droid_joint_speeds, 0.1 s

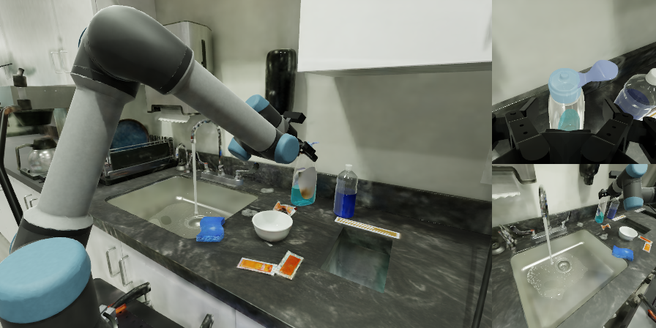R joints -198 -65 99 -173 -99 7, 745 -146 190, 66 -38 -65, -50 -87 0, 77. Camera -90 -431 413, 80 53 -28, 55 -84 -1

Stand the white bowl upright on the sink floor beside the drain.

[0.05, -0.46, 0.23, 0.28, -0.03, 0.04, 0.00]
